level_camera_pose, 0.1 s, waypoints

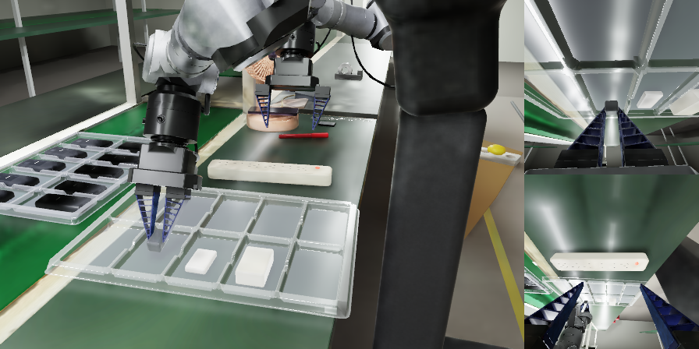R 64 302 1009, -7 93 -36, 98 0 -19, 103. L -168 383 657, -10 90 -42, 98 0 -22, 22. Camera 419, 0 39 92, 100 0 0
R516575502493593464598500481103 L458596414490590458598500478022

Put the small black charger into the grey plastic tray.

R516576502493593464598500481103 L457598414490589456598500478007
